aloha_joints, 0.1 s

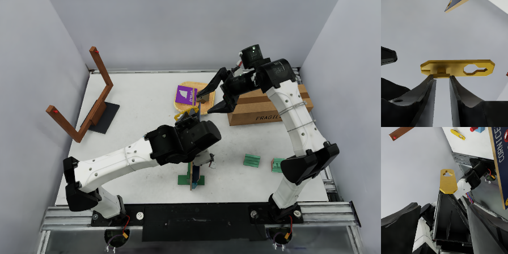R joints 22 101 120 -76 -42 67, 288 -39 357, 13 78 -62, -45 -51 -74, 56. L joints -71 90 96 -61 -43 101, 255 13 332, 80 -15 -58, -17 87 -46, 19. Camera -161 5 959, 51 1 -86, -1 -100 -2
[-1.233, 1.566, 1.673, -1.063, -0.756, 1.762, 0.21, 0.386, 1.754, 2.094, -1.320, -0.730, 1.169, 0.63]

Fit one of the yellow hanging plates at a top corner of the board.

[-1.232, 1.563, 1.683, -1.067, -0.749, 1.760, 0.00, 0.386, 1.754, 2.094, -1.320, -0.730, 1.169, 0.62]
